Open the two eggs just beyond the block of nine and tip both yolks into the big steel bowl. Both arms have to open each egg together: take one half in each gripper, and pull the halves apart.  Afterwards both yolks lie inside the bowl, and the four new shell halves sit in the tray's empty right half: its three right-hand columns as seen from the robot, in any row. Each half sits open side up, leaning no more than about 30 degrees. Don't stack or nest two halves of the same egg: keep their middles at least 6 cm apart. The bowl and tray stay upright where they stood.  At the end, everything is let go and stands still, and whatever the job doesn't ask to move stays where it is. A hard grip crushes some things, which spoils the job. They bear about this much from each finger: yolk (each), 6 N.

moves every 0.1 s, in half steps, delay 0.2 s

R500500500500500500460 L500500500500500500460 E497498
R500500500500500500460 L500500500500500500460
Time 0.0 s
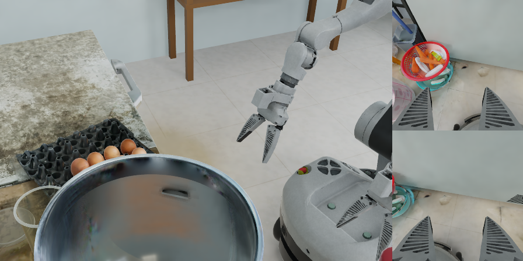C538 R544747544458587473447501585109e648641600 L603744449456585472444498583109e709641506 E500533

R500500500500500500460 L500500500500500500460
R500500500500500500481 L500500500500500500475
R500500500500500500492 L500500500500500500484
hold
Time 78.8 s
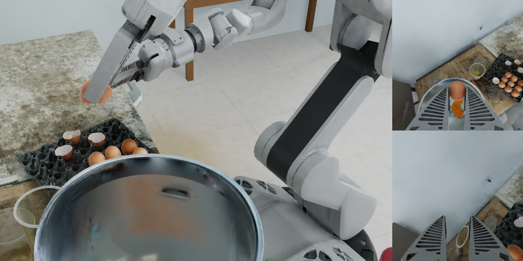C538 R446628463421512440484591538055e565640580 L466586384446584492515518597036e586508425 E500533

R563436477435500431500e541486453
R572442471440494434500e539484456
R575444466445490438500e534482460
R578446465452486442500e529484464
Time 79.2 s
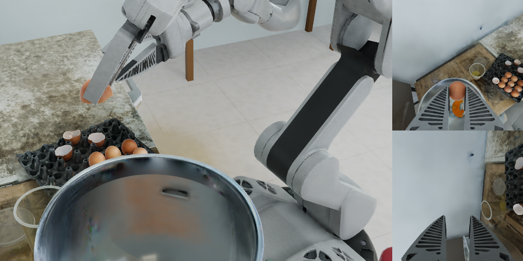C538 R463614455432520429539592489055e574637570 L466586384446584492515518597036e586508425 E500533

R574444468460484452500e524484471
R564448473467486464500e520486477
R549458480475490472500e515490484
R531476489487494484500e509494489
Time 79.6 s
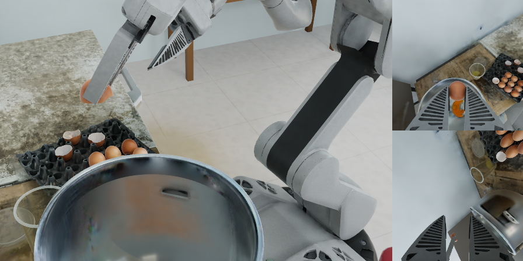C538 R476605449446519418565571473055e578634565 L466586384446584492515518597036e586508425 E500533

R512486496494496494500e503498495
R503494499
hold
R501496498
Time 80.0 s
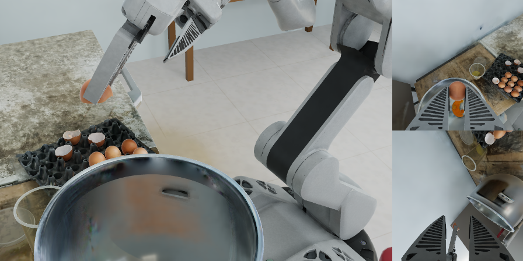C538 R480603448449519416571565472055e580633564 L466586384446584492515518597036e586508425 E500533

R501496498
R501496498
R500496500
hold
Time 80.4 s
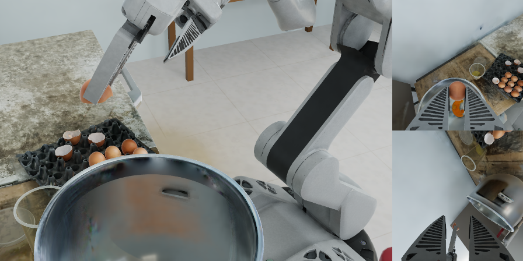C538 R480603448450519416571565472055e580633564 L466586384446584492515518597036e586508425 E500533

hold
L498512511504504501500e499506494
L489538543517510504500e499522483
L478572584533520508500e500544464
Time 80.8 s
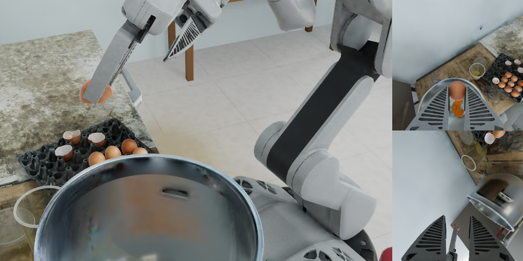C538 R480602448450519416571565472055e580633563 L465587386445584496517516597036e586510422 E500533

L478592624550528511500e501568451
L487592643559530515500e509584443
L502576645563530520500e517596442
L519552635564526526500e528602447
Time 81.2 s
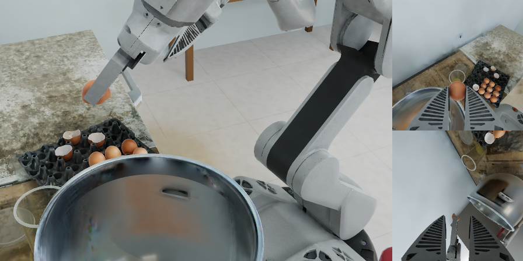C538 R480602448450519416571565472055e580633563 L461600408441575529533489594036e588520416 E500533

L534528611563522527500e535602454
L545506580558518529500e540596464
L552498551549512528500e544584474
L554496531537506524500e545568482
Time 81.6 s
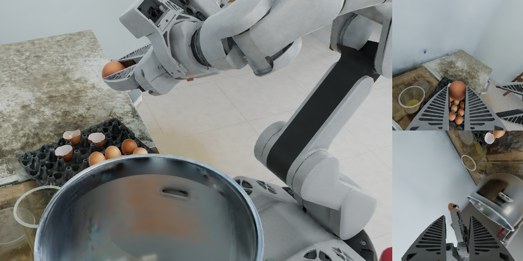C538 R480602448450519416571565472055e580633563 L468604433438537569556459572036e594539407 E500533

L545494515527502520500e538548489
L530494505516500513500e523528494
L514502500507500504500e511512498
hold
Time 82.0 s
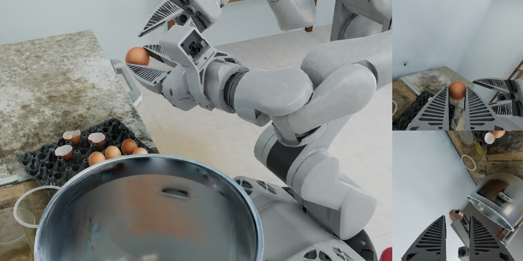C538 R480602448450519416571565472055e580633563 L475603436436518575563456564035e600548404 E500533

hold
hold
hold
hold
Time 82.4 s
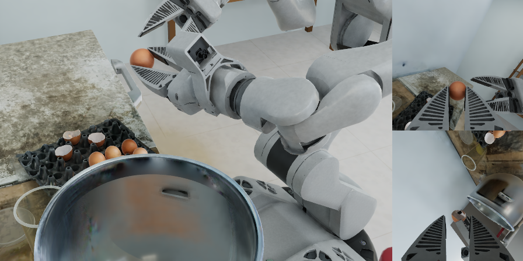C538 R480602448450519416571565472055e580633563 L476603436436518575563455564035e600549404 E500533

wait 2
R487506477497502498500e495498482
R462516434493504496500e479496448
R456518425494504494500e475494440
R477506458e485496464
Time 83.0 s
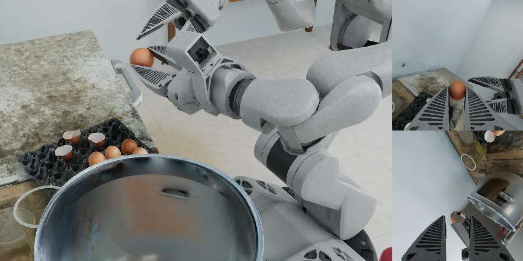C538 R477604442449518416572563470055e579633561 L476603437436517575563455564035e600549404 E500533

R492498490
hold
hold
hold
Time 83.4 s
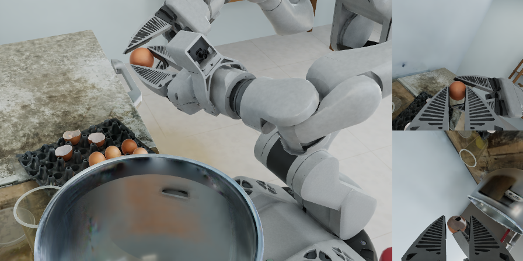C538 R474605437449517416572561469055e576633555 L476603437436517575563455564035e600549404 E500533

R497500501500500500495
R500500500500500500495
R501500498500500500495
R501500498500500500495
R500500500500500500495
R500500500500500500495
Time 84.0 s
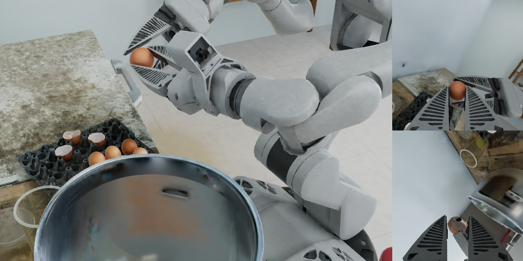C538 R474605437449518416573561468046e576633555 L476603437436517575563455564035e600549404 E500533

R500500500500500500495
R500500500500500500495
R500500500500500500495
R500500500500500500495
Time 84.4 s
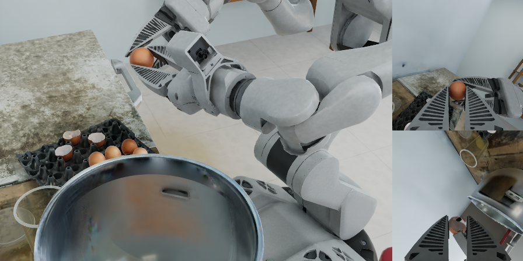C538 R474605437449517416573561468041e576633555 L476603437436517575563455564035e600549404 E500533

R500500500500500500495
R500500500500500500508
hold
hold
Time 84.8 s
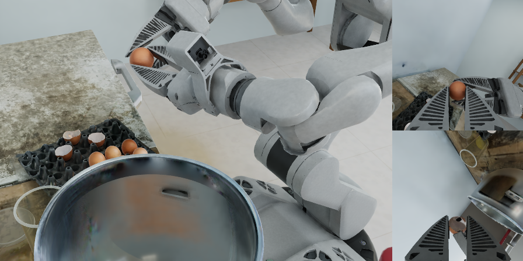C538 R474605437449517416573561468041e576633555 L476603437436517575563455564035e600549404 E500533

hold
L502500501500500500540
L503500502500500500540
L503500502500500500532
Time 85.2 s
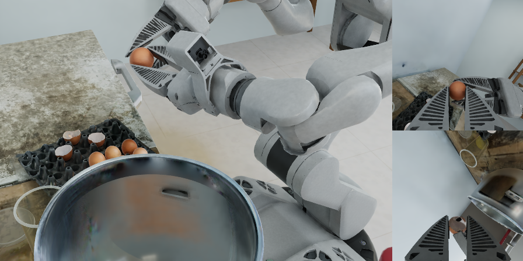C538 R474605437449517416573561468041e576633555 L476603437436517575563455564061e601549404 E500533

L502500501500500500514
L500502500500500500507
hold
hold
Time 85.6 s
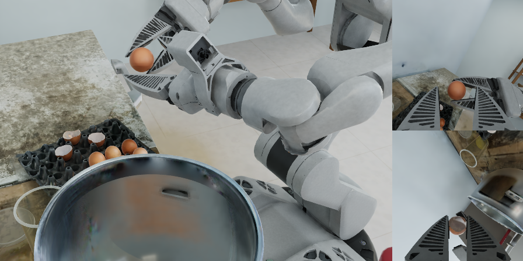C538 R474605437449517416573561468041e576633555 L476603437436517575563455564084e601549404 E500533

hold
R494506506502502504500e499502504
R477522523511506512500e497508519
R456548545525510528500e493516536
R438566565537512541500e487520556
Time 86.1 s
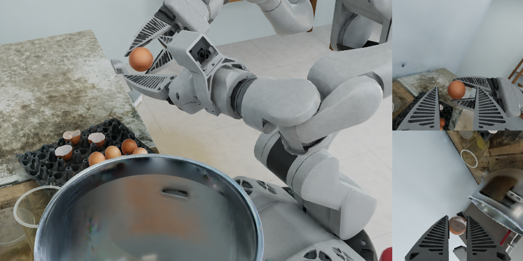C538 R470607440445518419567568470041e575634559 L476603437436517575563455564084e601549404 E500533

R435576577550510552500e481524572
R435578587558506560500e477522586
R444580588568502567500e474518598
R458584582575494571500e470512607
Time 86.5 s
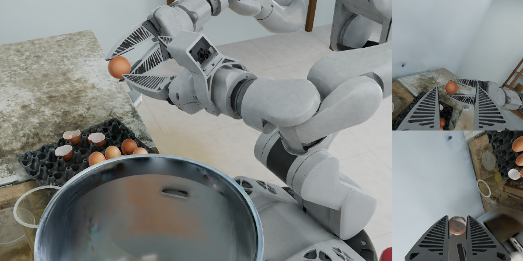C538 R457619455432520429538592490041e571637570 L476603437436517575563455564084e601549404 E500533

R468590577581486573500e465504614
R479600572586482569500e462494616
R484608571590478564500e458486611
R485612574588474558500e455478604
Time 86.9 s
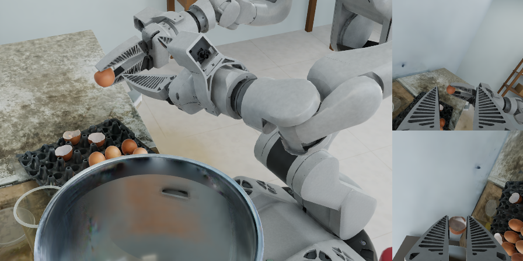C538 R447637474425521437480584551041e563638593 L476603437436517575563455564084e601549404 E500533

R484614578587474550500e456472596
R480608585581478544500e457468584
R475592584572480536500e460466572
R475576577559484527500e465470556
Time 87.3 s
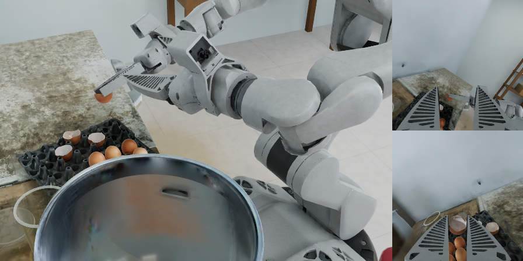C538 R442655488426528440450536579041e555634609 L476603437436517575563455564084e601549404 E500533

R479554561544490520500e476476539
R489534538527494510500e486484524
R495514518511498505500e495492511
R500508507
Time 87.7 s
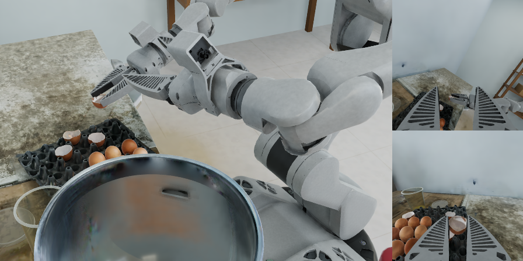C538 R437666500426536444440502580041e550630618 L476603437436517575563455564084e601549404 E500533

R502506504
R501502503
hold
hold
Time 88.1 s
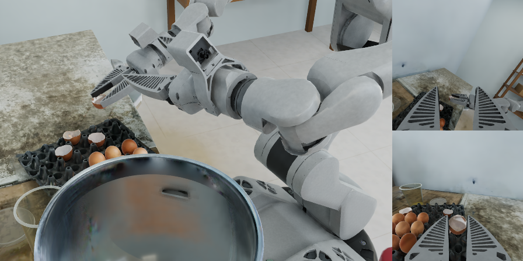C538 R437668501425537444440500580041e550630618 L476603437436517575563455564084e601549404 E500533

hold
R495522504e502502497
R487568506501502503500e507510486
R491596499498500506500e512516474
R496576495498498506500e510514478
R496528495e503508488
R496498495
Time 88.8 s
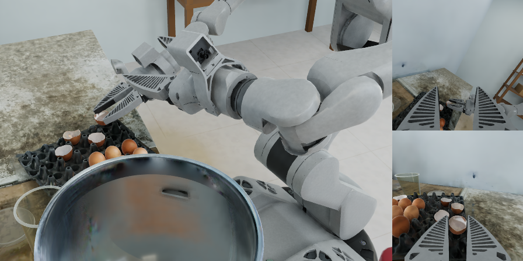C538 R437684501425535444440497580041e551631616 L476603437436517575563455564084e601549404 E500533

R499496497
R499496497
R499496497
R499496497
R499496497
R499496497
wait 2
R501496498
R504494498
R504496498500500500516
R502500501500500500516
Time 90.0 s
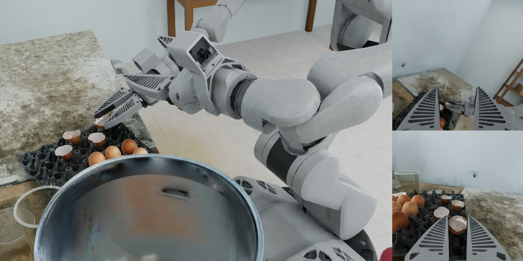C538 R437683500425534444439498580044e552632615 L476603437436517575563455564084e601549404 E500533

R501504503500502500508
R501504503
R499502504
R497500505
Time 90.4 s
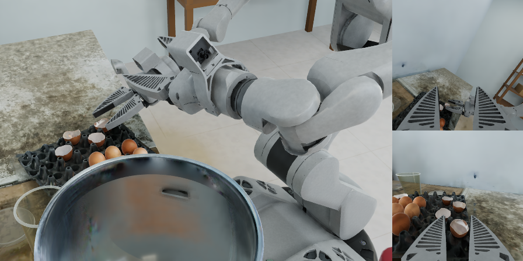C538 R437683500425534444440498580055e552632615 L476603437436517575563455564084e601549404 E500533

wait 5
R508474510498500503500e504488519
R529412529492500512500e512460558
R554366531485500516500e515438582
R560394518486498510500e512444568
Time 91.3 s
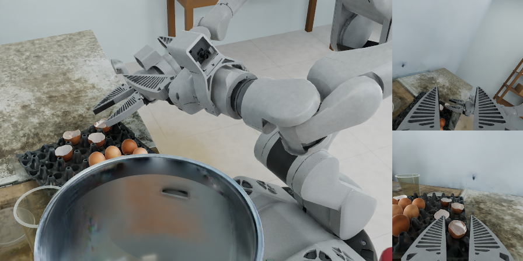C538 R438674503422529444441497581055e553629619 L476603437436517575563455564084e601549404 E500533

R536456507493498503500e505470532
R513494502
hold
hold
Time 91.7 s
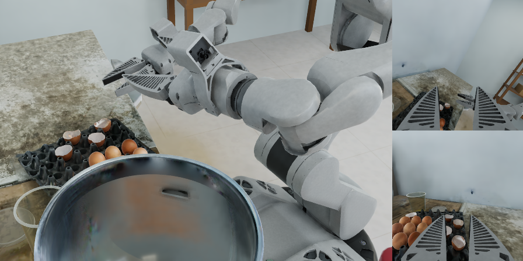C538 R445661506421521442441499580055e554622628 L476603437436517575563455564084e601549404 E500533

hold
hold
hold
hold
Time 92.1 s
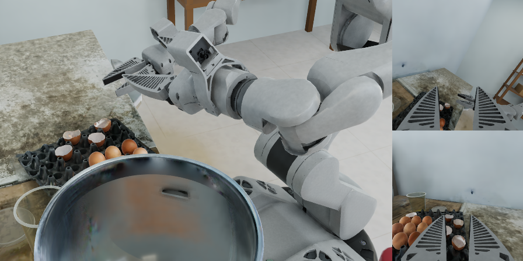C538 R445661506421521442441499580055e554622628 L476603437436517575563455564084e601549404 E500533

hold
hold
hold
hold
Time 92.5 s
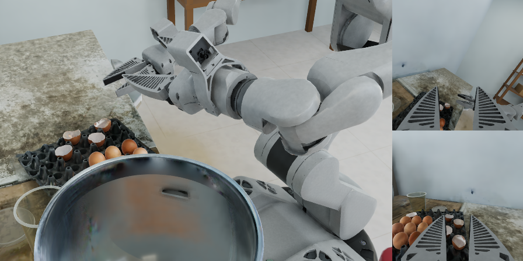C538 R446661506421522442440499580055e554622628 L476603437436517575563455564084e601549404 E500533

hold
hold
hold
hold
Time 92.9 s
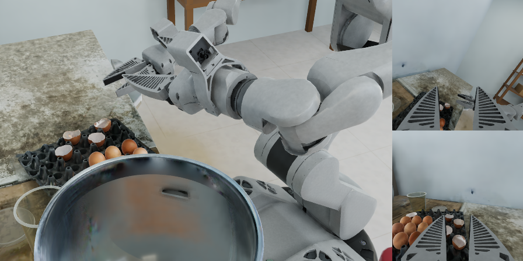C538 R446661506421522442440499580055e554622628 L476603437436517575563455564084e601549404 E500533

done
